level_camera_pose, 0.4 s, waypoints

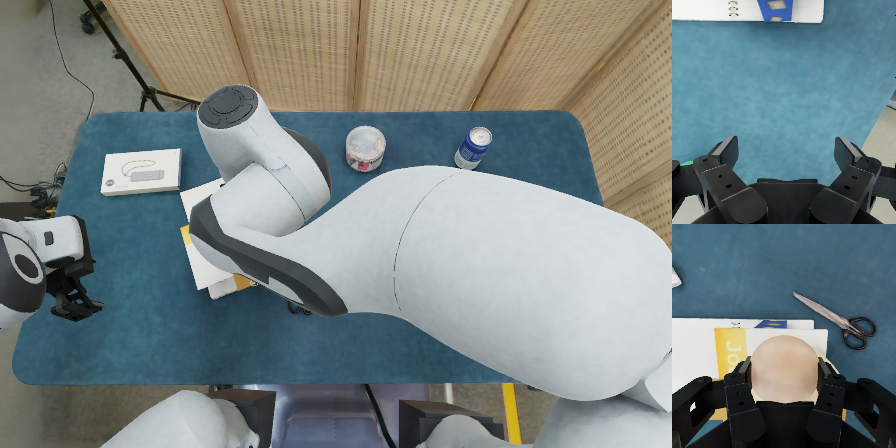R -123 653 271, -1 100 0, 40 1 -92, 51. L -440 657 140, 2 100 0, 40 -1 -92, 85. Camera 839, 1 93 37, 100 -1 0
R469663318499600500540501408051 L390664285502600500540499408085

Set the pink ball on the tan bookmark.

R454664315499600500540500408011
